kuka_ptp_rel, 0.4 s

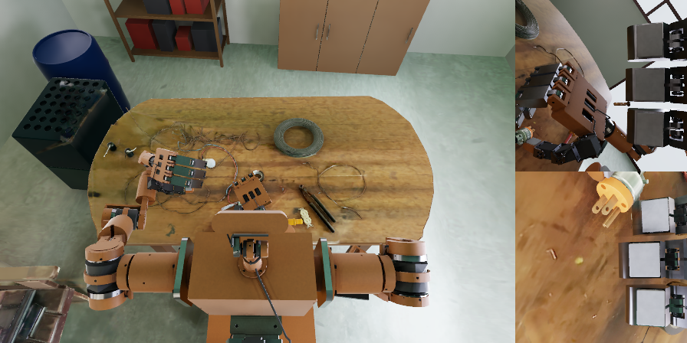R joints 115 -97 -145 -81 -59 30 60, 421 70 23, -3 -5 -100, -92 40 1, 28, tips -134 -53 131, -136 -97 129, -101 -113 122, -81 -139 110. L joints -128 -73 -82 46 -147 -131 -74, 378 243 273, 15 -62 -77, 24 -73 64, 35, tips -134 62 126, -131 103 124, -106 129 121, -81 153 114. Camera -196 -31 1283, 53 3 -85, 1 -100 -3

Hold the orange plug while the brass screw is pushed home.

R: PTP_REL {A1 -0.02, A2 -0.01, A3 -0.06, A4 0.22, A5 -0.38, A6 -0.03, A7 0.40}
R: GRIP(13.6)
R: SET_thumb({thumb_x -4.1, thumb_y -1.9, thumb_z -3.2})
R: SET_index({index_x -3.0, index_y -0.5, index_z -7.7})
R: SET_middle({middle_x 13.4, middle_y 13.0, middle_z -7.9})
R: SET_ring({ring_x 12.6, ring_y 13.1, ring_z -7.6})
L: GRIP(33.7)
